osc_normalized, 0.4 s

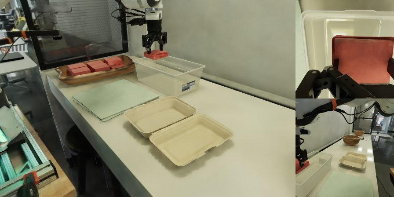R 743 78 147, 0 -1 -100, 100 -8 0, 77. Camera 25 -689 409, 58 68 -45, 75 -66 -5

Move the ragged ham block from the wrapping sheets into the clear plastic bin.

[-0.007, -0.006, -0.254, 0.000, 0.000, 0.000, 0.17]
